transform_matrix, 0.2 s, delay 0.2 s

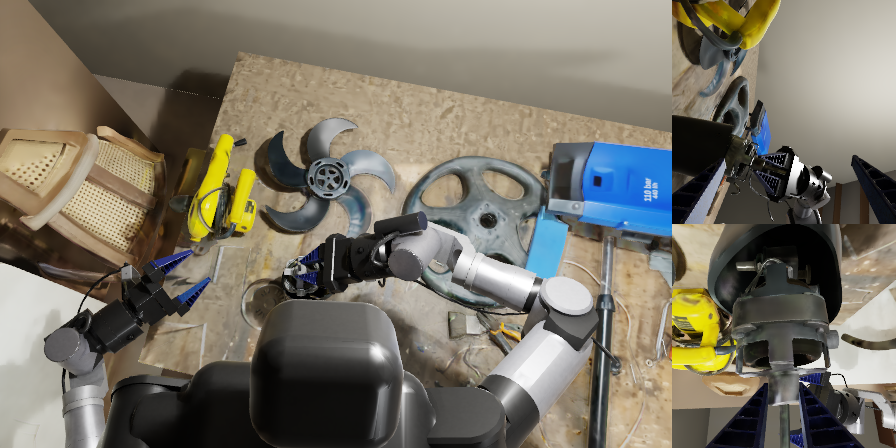R 321 42 212, 1 74 -67, -100 1 1, 26. L 313 258 234, 71 -70 -10, 30 18 94, 103. Camera 25 -28 1323, 34 0 -94, 4 -100 1
right matrix: -0.013 -1.000 0.005 0.321 -0.674 0.012 0.739 0.042 -0.739 0.006 -0.674 0.212; gripper: 0.026
left matrix: 0.639 0.302 0.708 0.313 0.693 0.175 -0.699 0.258 -0.335 0.937 -0.097 0.234; gripper: 0.103

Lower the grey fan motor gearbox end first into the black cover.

right matrix: -0.022 -1.000 -0.002 0.317 -0.677 0.013 0.736 0.041 -0.736 0.017 -0.677 0.179; gripper: 0.000
left matrix: 0.639 0.301 0.708 0.313 0.693 0.174 -0.700 0.258 -0.334 0.937 -0.097 0.233
